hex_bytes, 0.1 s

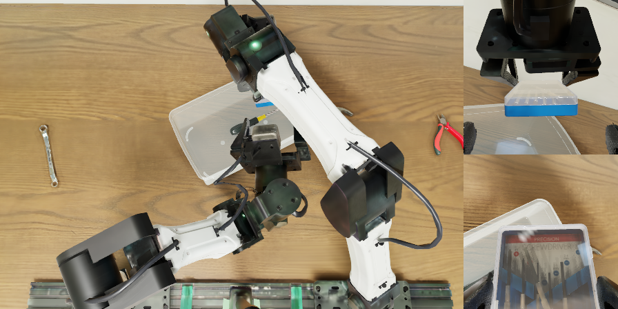R 86 698 411, 31 82 47, 94 -34 -2, 69. L 77 678 288, 4 4 100, 95 -31 -2, 90. Camera 903, 0 95 31, 100 0 0

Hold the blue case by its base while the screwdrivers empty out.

8208137CC84C82485760B81F80681B7DD83186509F
